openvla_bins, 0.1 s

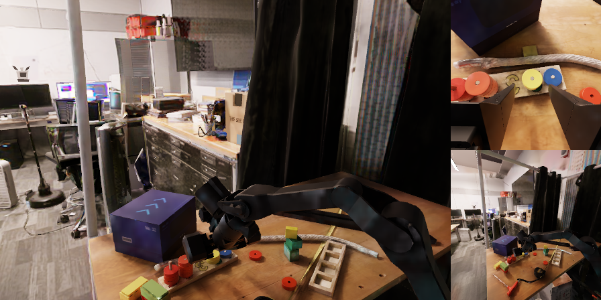R -24 257 729, -27 60 75, 89 -14 43, 46. Camera 506, -2 -96 -27

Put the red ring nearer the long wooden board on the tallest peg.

155 131 140 129 151 134 139
